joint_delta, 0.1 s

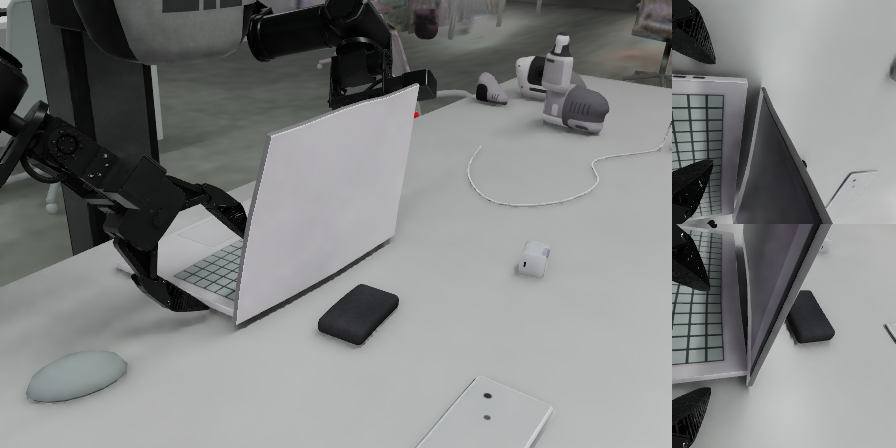R joints 34 -17 -15 -131 -68 68 -6, 250 -144 42, 41 56 -72, 0 -79 -62, 92. L joints 30 0 20 -137 46 84 -5, 252 125 43, 43 -55 -71, 0 -79 62, 92. Camera 753 -629 443, -53 73 -43, 80 60 3

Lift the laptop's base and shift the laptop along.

R500476517511483471489501 L508530485519565466556500
